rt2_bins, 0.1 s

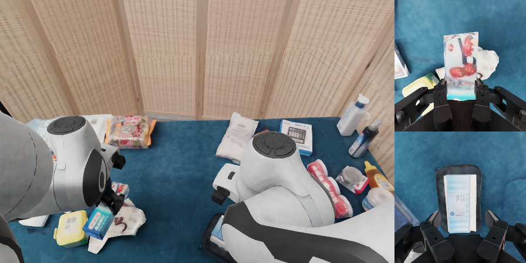R 272 -82 143, 1 1 -100, 87 -49 0, 76. L 327 293 108, -2 1 -100, -27 -96 0, 41. Camera -4 36 784, 68 1 -73, 3 -100 1

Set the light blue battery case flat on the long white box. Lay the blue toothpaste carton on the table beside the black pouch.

0 128 128 128 128 128 128 27 128 128 128 128 128 128 163
